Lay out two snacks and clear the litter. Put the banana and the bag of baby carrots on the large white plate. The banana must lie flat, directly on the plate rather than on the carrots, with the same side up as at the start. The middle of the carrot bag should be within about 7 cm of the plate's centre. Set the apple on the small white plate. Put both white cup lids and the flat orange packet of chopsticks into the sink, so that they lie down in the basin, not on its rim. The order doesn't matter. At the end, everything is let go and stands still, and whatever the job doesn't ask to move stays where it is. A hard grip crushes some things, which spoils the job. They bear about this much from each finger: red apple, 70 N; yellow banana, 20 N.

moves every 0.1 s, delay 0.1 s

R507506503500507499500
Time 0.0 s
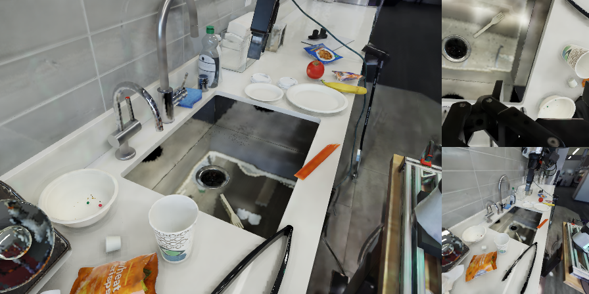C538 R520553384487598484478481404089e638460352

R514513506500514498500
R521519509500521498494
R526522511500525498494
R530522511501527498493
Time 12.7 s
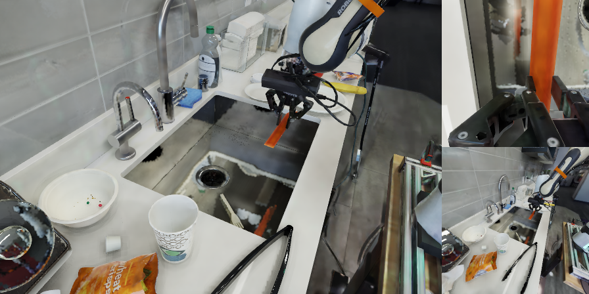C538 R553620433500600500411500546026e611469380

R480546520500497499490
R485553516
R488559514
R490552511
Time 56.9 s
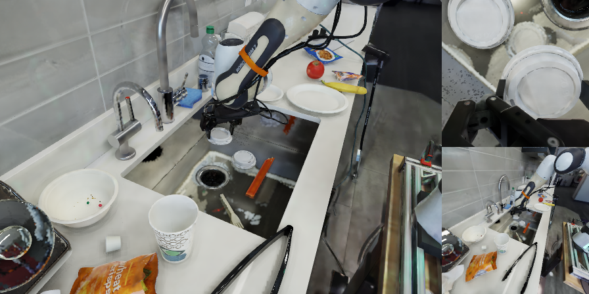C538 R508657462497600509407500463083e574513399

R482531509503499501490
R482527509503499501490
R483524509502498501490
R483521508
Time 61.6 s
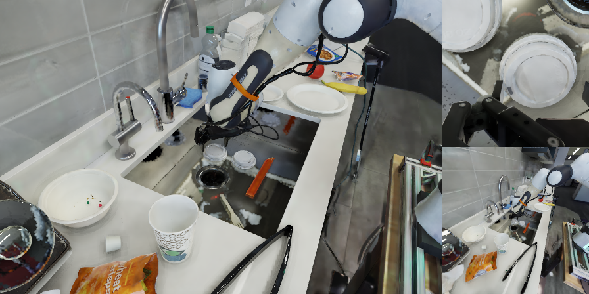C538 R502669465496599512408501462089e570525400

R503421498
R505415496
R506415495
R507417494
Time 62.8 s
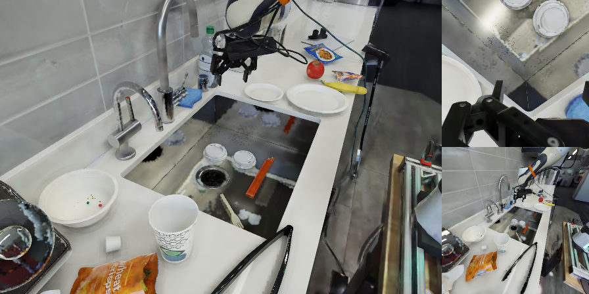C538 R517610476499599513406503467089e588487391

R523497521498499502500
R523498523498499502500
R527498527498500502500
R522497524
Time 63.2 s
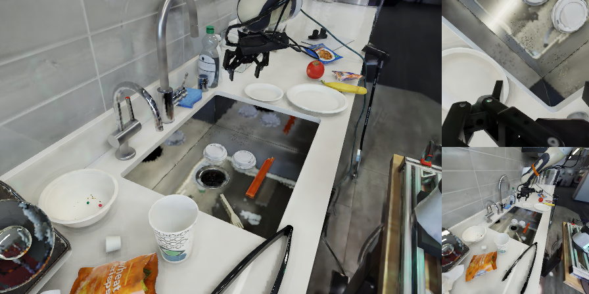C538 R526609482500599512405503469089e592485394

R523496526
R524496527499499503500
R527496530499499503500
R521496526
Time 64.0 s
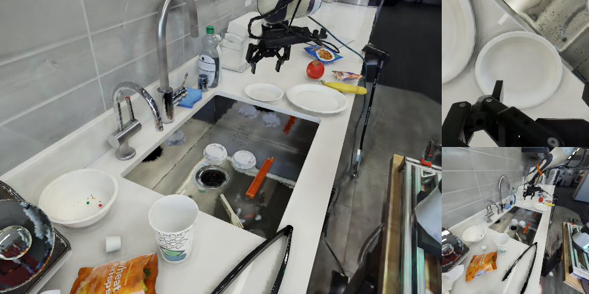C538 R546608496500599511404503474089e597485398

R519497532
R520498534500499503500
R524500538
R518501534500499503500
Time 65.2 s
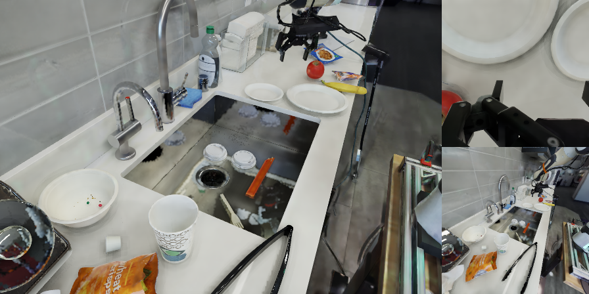C538 R574604517501600509402503480089e605489407

R521505540500499503500
R522505541501499503500
R525504544501499503500
R520505539
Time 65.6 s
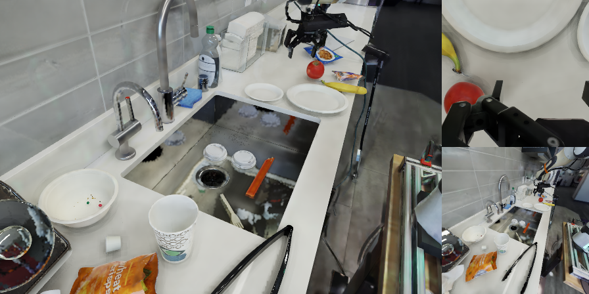C538 R584603526501600509401503483089e608492412

R521505540500499502500
R522506542
R526505545500499502500
R520506540501499503500
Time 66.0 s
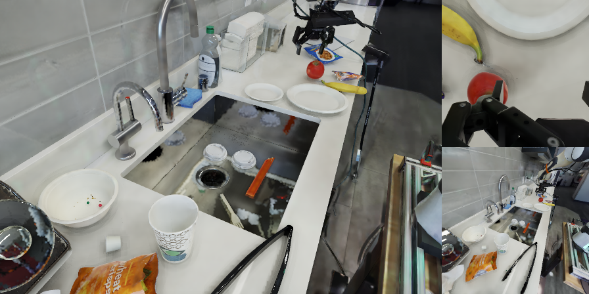C538 R592602532502600508401503485089e611496416

R522508541501499503500
R523509542501499503500
R523510542501498503500
R518510538501498503500
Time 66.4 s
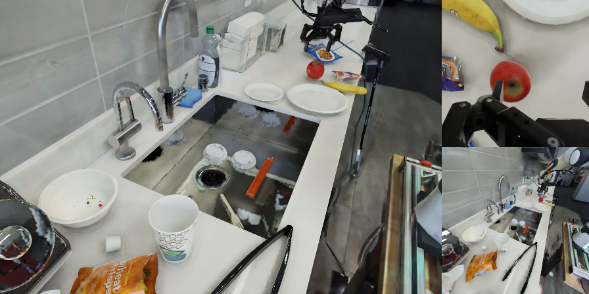C538 R601602540502600508401503488089e614502420

R514515534501498503500
R509518530501497503500
R506519528502497502500
R504518525502497503500
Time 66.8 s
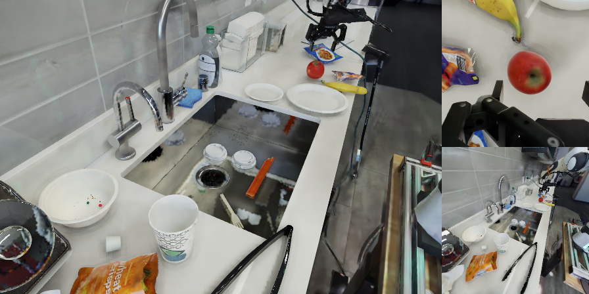C538 R607604546502600507401503490089e617509425

R502518521502497503500
R500517518501497503500
R499517516501496503500
R499516516502496503500
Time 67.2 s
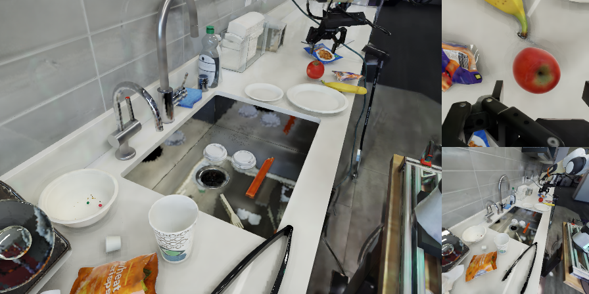C538 R609607548503600507401503490089e617513426

R498516515502496503500
R498516514502497503500
R497514514502497503500
R497511514502497504500
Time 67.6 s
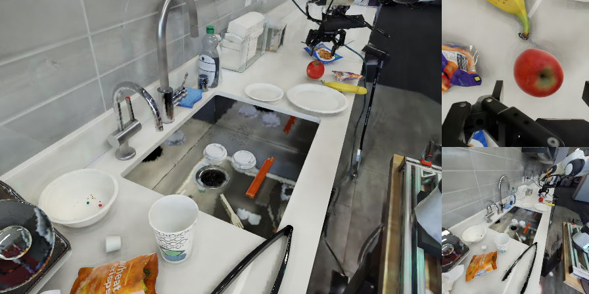C538 R609609548503600507401504490089e617515427

R498509514502497504500
R498508514502497504500
R498507513502497503500
R497508513502497503500
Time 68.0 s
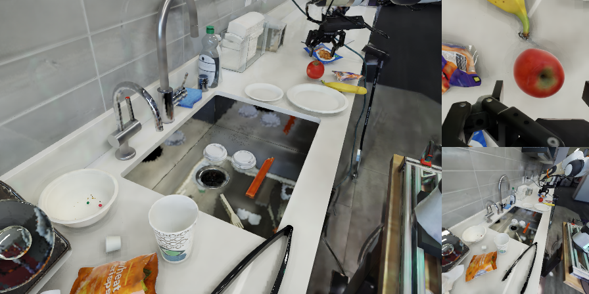C538 R609610549502600507401503489089e618516428

R497506512502497503500
R497502511502498502500
R497497510502498501500
R497494507
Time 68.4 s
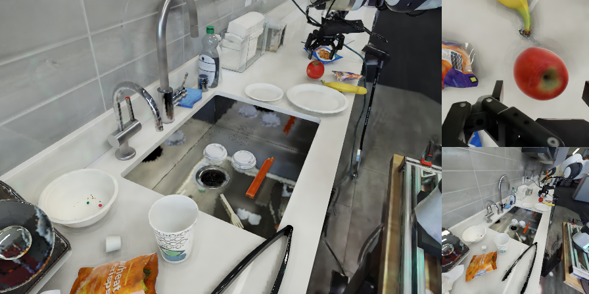C538 R609613551500600507401501487089e618520429

R497494503
R498496500
R500498498
R501500497
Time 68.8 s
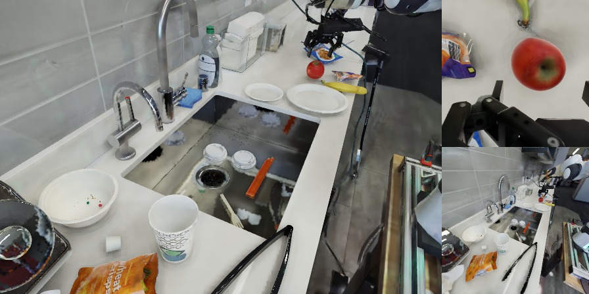C538 R608612553500600509401501486089e619521429

R501501497
R501500497
R501500497
R501500498
R501500498
R501500498
R501500498
R500500498
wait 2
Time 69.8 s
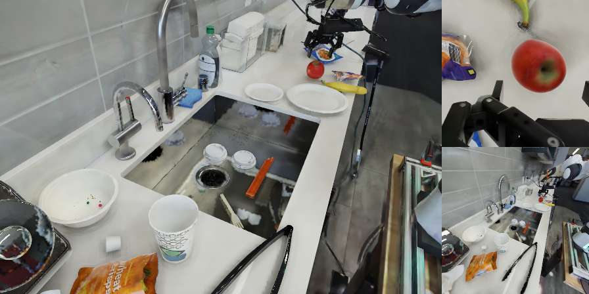C538 R608612552500600508401501486089e619521429

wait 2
R500506500501500500500
R500513500502500500500
R500518500
R500519500
R500518501
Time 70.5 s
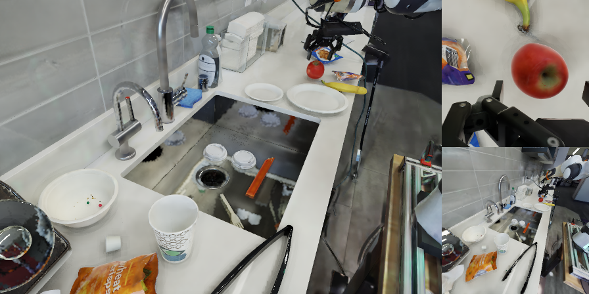C538 R608615551499600508401501487089e618521429

R499516503
R499516504
R499516505
R500515506
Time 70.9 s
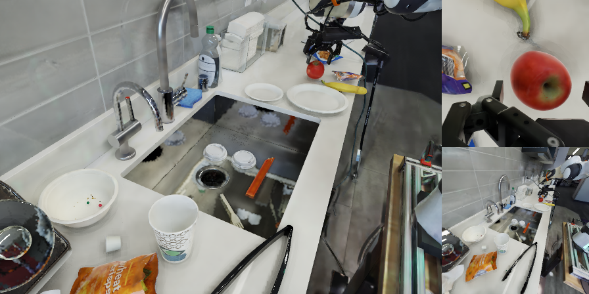C538 R608619550499600508401500487089e618521429

R500515506
R499514507
R499514507
R499514507503500500500
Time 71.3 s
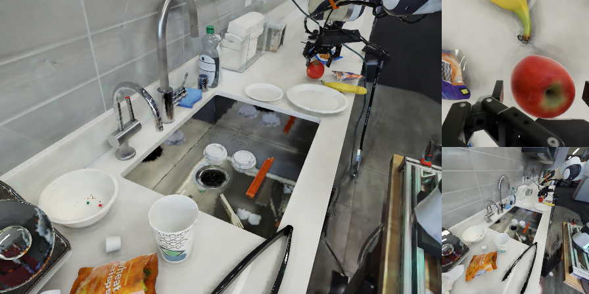C538 R608622550499600508401500487089e618522430

R499514507503500500500
R499511507
R499509506
R499507507
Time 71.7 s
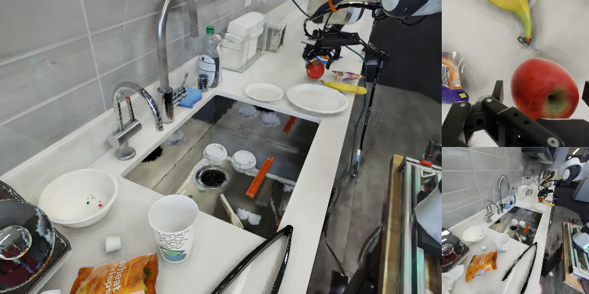C538 R609624550500600508401501487089e618523430

R499506507
R499505507
R499505507
R498505506
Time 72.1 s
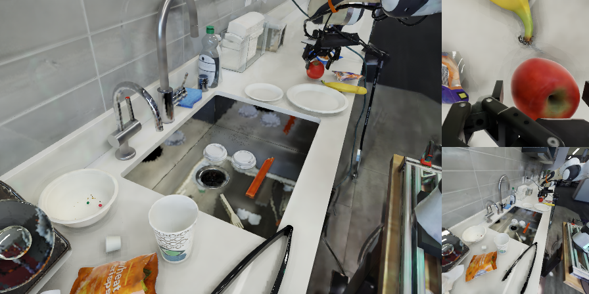C538 R609624550500600509401501487089e618523430

R498504505
R498502504
R499500504
R500499503
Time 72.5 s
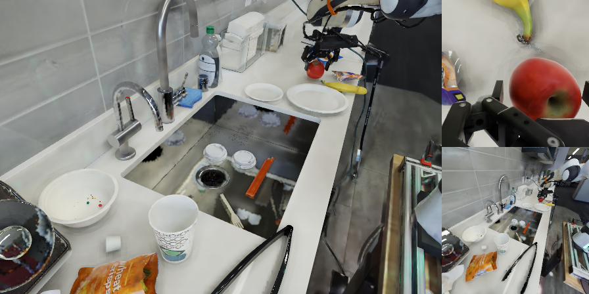C538 R608626551499599510401500487089e618524430

R501499502
R502499501
hold
hold
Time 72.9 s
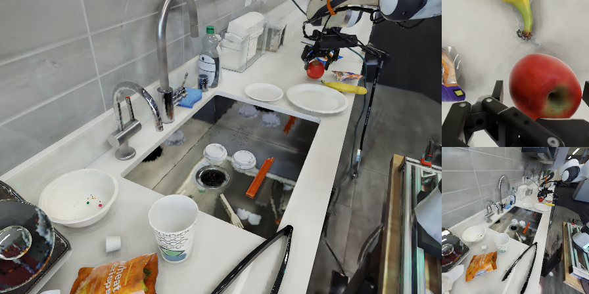C538 R608625552499599511401501487089e618524430

hold
R500500498
hold
hold
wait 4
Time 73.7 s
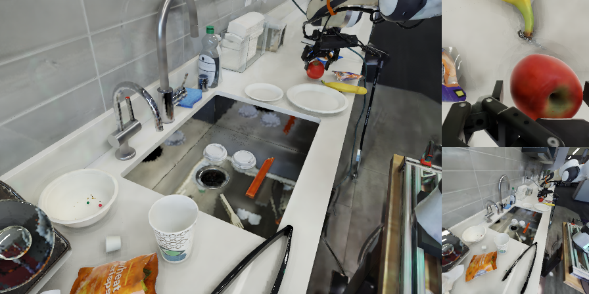C538 R608626552499599511401501487089e618525430

hold
R500499500500500500460
R500500500500500500460
R500500500500500500460
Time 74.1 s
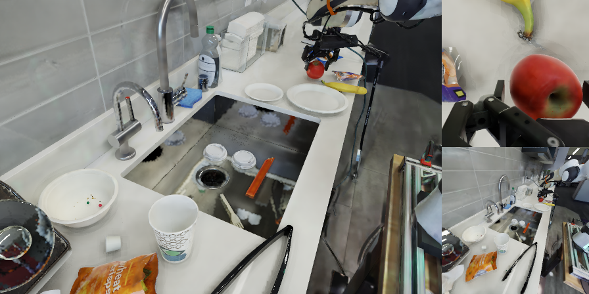C538 R608626552499599510401501487081e618525430

R500500499500500500460
R500500500500500500460
R500500500500500500460
R500500500500500500460
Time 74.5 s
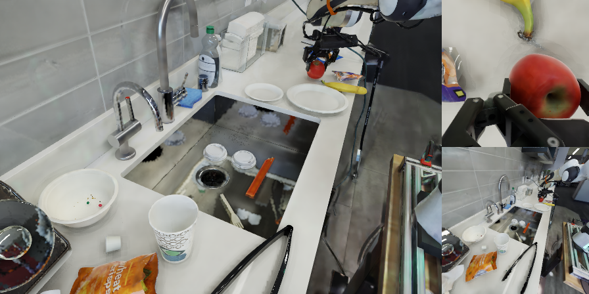C538 R608625552499599510401501487072e618525430

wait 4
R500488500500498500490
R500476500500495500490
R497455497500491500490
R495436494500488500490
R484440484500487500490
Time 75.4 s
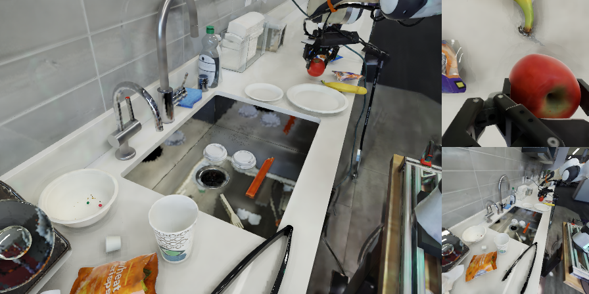C538 R607621552499599511402501482072e618522430

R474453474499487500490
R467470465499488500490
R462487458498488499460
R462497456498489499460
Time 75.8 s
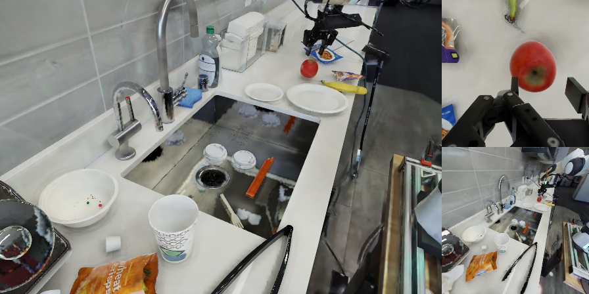C538 R600607549496599511405500470053e616513426

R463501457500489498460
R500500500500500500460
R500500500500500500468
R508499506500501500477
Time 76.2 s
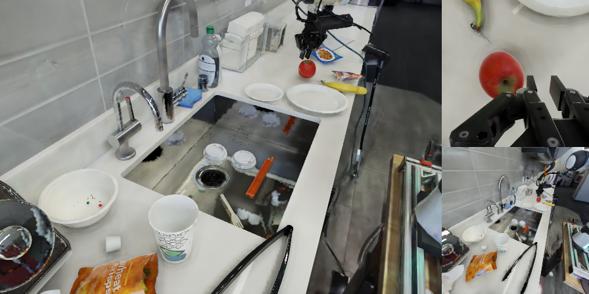C538 R591607542496599509407500463014e612507422

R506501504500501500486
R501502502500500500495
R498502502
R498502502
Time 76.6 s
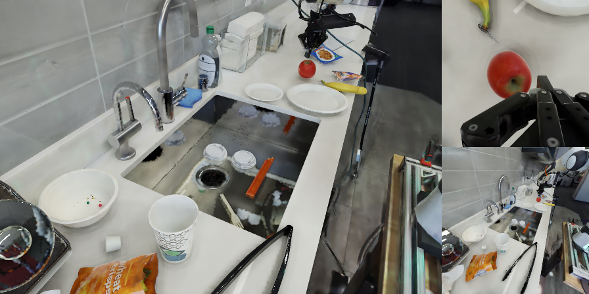C538 R593606543496599509407499464000e613507423

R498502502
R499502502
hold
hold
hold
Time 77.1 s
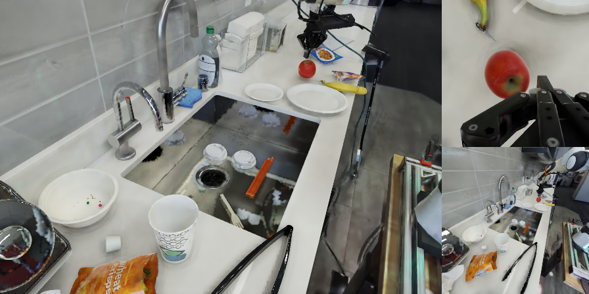C538 R592607543495599509407499463000e613507423

hold
hold
hold
hold
R506504507500501500540
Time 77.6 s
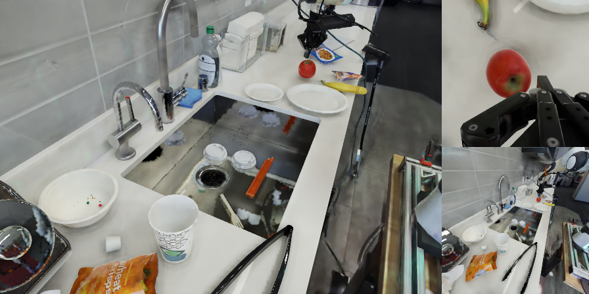C538 R592607543496599509407499463000e614508423

R511508513501502500540
R512509515501502500540
R512511516501501500540
R510510515501501500540
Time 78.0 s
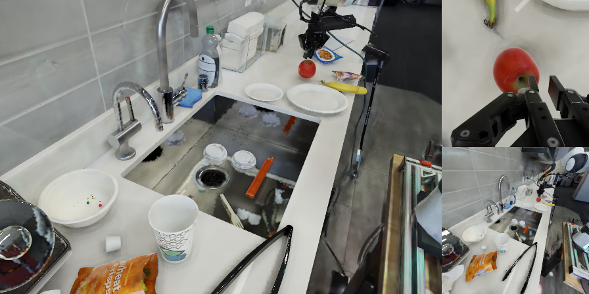C538 R595608546496599510407500464025e614510425

R507508515501500500540
R505506513501500500540
R504505512501500500540
R504505510501500500533
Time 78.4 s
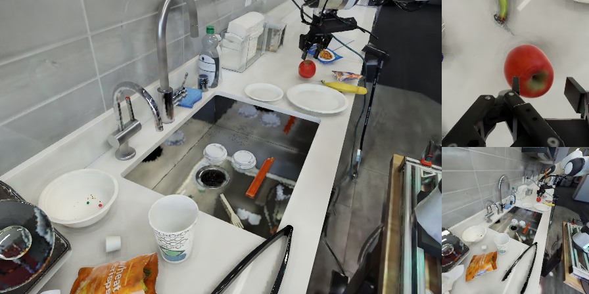C538 R598611549496599511406500465060e616515427

R504505510500500501524
R503503508500500501516
R503503508501500501507
R502503508
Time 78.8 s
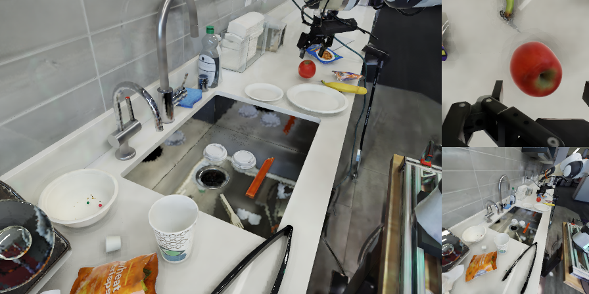C538 R599612551497599511406500466089e616518428

R500502506
R499501504
R498500503
R498500502
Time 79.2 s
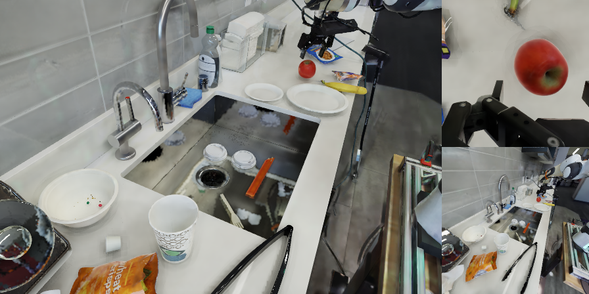C538 R600613553497599511406501466089e617520429

R498500501
R498500501
R498500501
hold
hold
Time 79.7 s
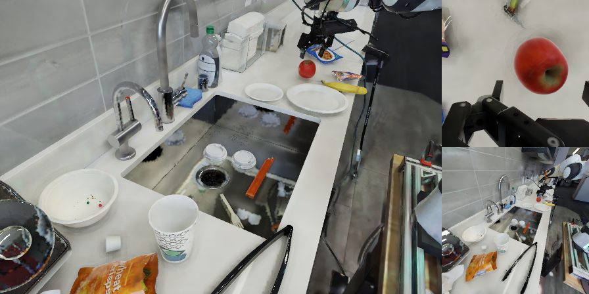C538 R600613553497599512406501466089e617520429

hold
hold
hold
hold
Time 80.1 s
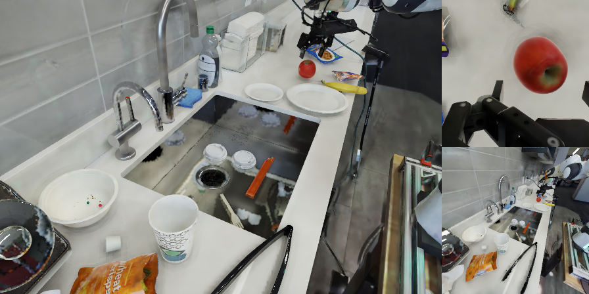C538 R600613553496599512406500466089e617521429

hold
hold
R500508500
R499515500
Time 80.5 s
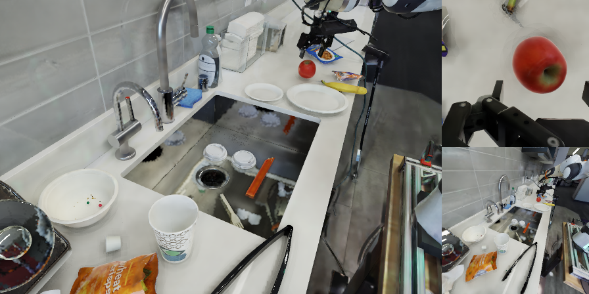C538 R599613553496599511406500466089e617521429

R499519500
R499521502
R499518503
R499516505
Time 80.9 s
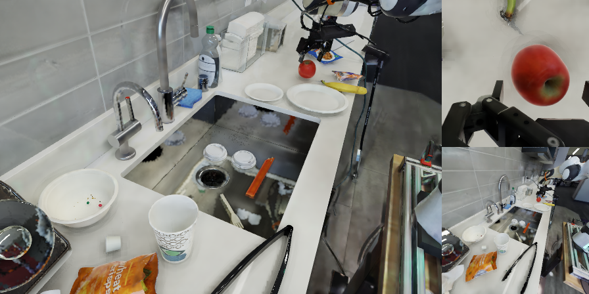C538 R599619552496599509406499466089e617523430

R499514505
R499513505
R499509505
R499508505
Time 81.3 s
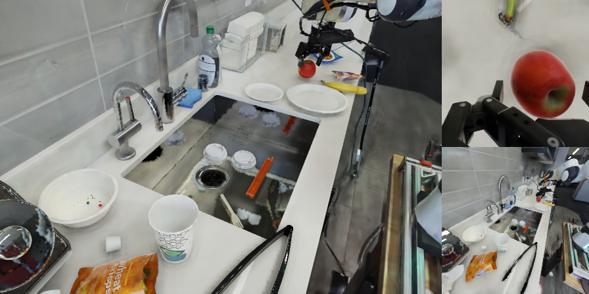C538 R599623551496599509406499466089e617526430

R499508505
R499508505
R499508505
R499508505
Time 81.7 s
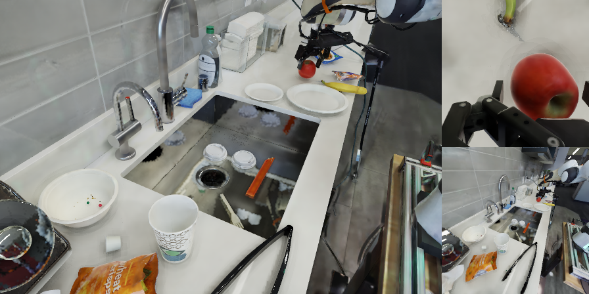C538 R599625551496599509406499466089e617527430

R499506505
R499504505
R499502505
R499500505
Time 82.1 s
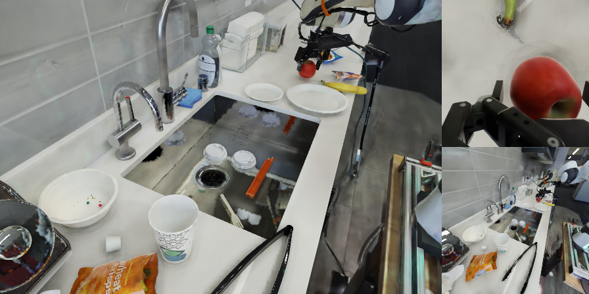C538 R599627551496599510406499466089e617528431

R500500504
R500500502
hold
hold
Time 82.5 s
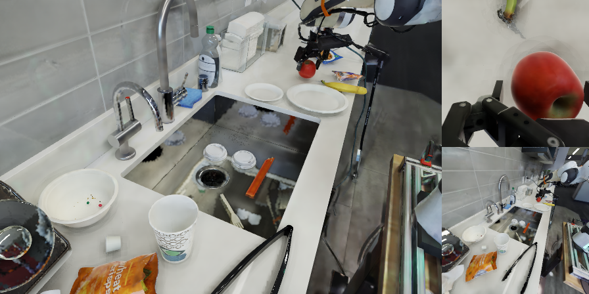C538 R599627553496599512406500466089e617528431

hold
hold
R500500499499500500460
R500500499499500500460
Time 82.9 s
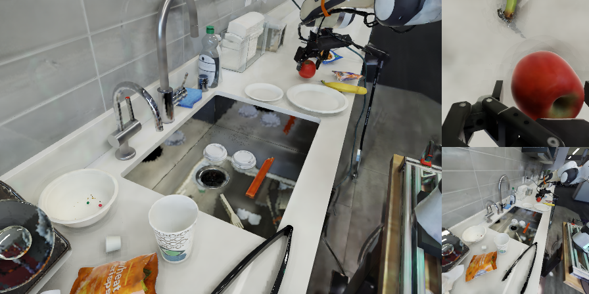C538 R599627553496599512406500466087e617528431

R500500499499500500460
R500500499499500499460
R501500499499500499460
R501500499499500499460
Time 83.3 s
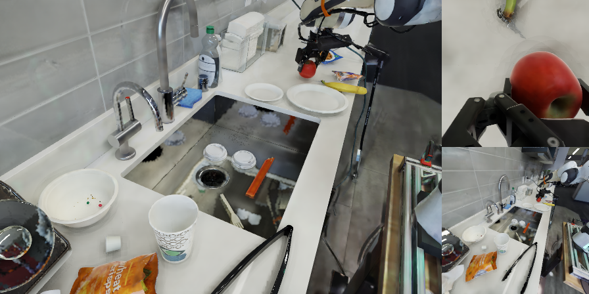C538 R599627553495599512406500466071e617528431

R501500499500500499460
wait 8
R501488499500498499490
R501475499500496499490
R496454495500493500490
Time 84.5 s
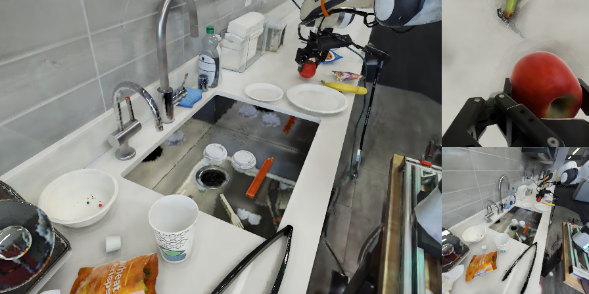C538 R599626553496599512406500465071e617527430

R491434489499491500490
R481440478499490500490
R472454467498491500490
R466473458498491500490
